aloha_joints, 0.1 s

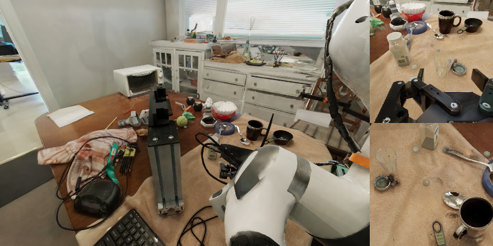R joints 20 25 22 -128 -58 94 -19, 412 111 102, 19 -87 -46, -98 -20 -2, 87. Camera 380 529 511, 45 -72 -52, -85 -52 -1
[0.353, 0.441, 0.389, -2.241, -1.020, 1.638, -0.327, 0.99]

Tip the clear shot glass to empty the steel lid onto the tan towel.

[0.367, 0.461, 0.385, -2.212, -1.007, 1.602, -0.337, 1.00]
